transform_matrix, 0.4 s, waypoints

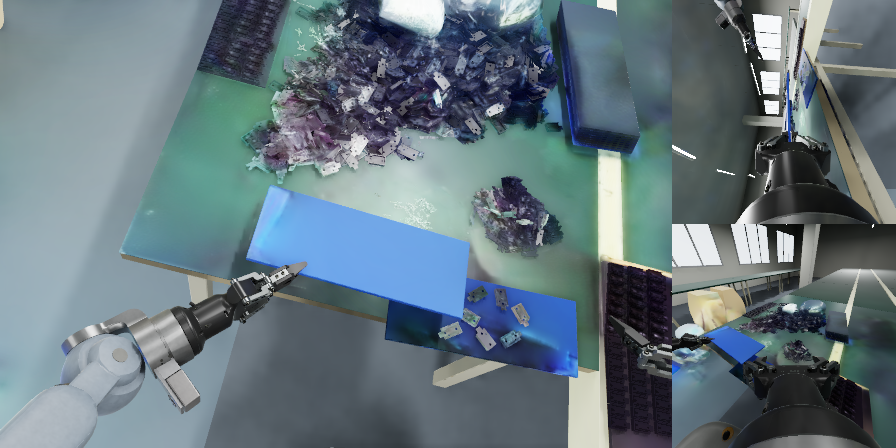R 304 -345 227, 79 22 -57, 27 -96 1, 103. L 412 81 88, 49 -87 -5, -7 2 -100, 7. Camera 149 198 853, 39 -21 -90, -8 -98 19
right matrix: 0.545 0.273 0.793 0.304 0.164 -0.962 0.218 -0.345 0.822 0.012 -0.569 0.227; gripper: 0.103
left matrix: -0.871 -0.072 0.486 0.412 -0.489 0.019 -0.872 0.081 0.053 -0.997 -0.051 0.088; gripper: 0.007

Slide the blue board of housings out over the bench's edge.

right matrix: 0.545 0.274 0.793 0.304 0.166 -0.962 0.219 -0.345 0.822 0.012 -0.569 0.227
left matrix: -0.869 -0.011 0.494 0.412 -0.494 0.007 -0.869 0.195 0.006 -1.000 -0.011 0.056; gripper: 0.000
